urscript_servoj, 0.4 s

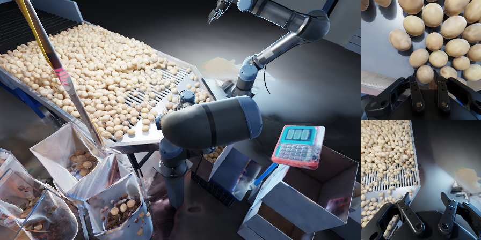R joints -73 -54 -111 -76 82 14, 376 -447 638, 50 1 -87, 1 -100 -1, 87. L joints -124 -65 -160 -45 90 -13, 86 165 219, 0 0 -100, -38 -93 0, 47. Camera -318 678 1110, 43 -48 -76, -75 -66 -1
servoj([-1.2721, -0.9352, -1.9423, -1.3257, 1.4386, 0.2451]) # right
rq_move(1) # right
servoj([-2.1711, -1.1384, -2.7944, -0.7804, 1.5733, -0.2297]) # left
rq_move(118) # left

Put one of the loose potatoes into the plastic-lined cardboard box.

rq_move(0) # right
servoj([-2.1154, -0.9185, -2.6983, -1.0963, 1.5731, -0.2238]) # left
rq_move(236) # left
